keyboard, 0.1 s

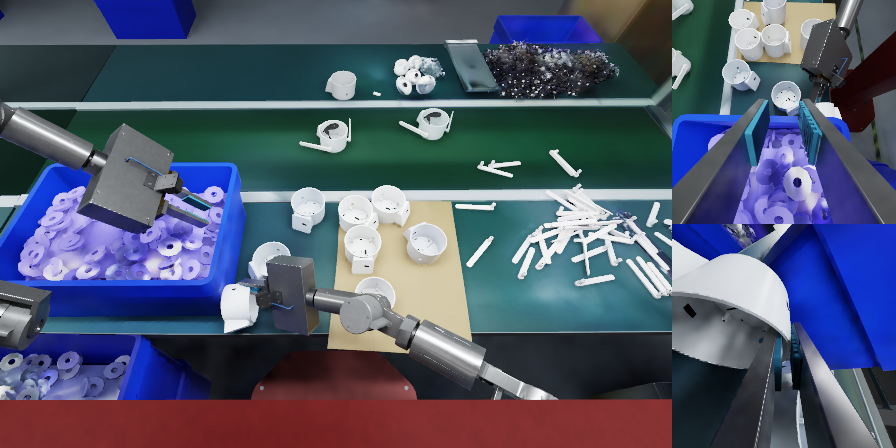R -189 663 256, -88 38 29, -8 -71 69, 6. L -241 480 323, 57 82 5, 2 4 -100, 26. Base. Head 0 58. Camera 735, 0 85 53, 100 -1 0

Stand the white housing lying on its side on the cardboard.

R> r2 x6 L> x1
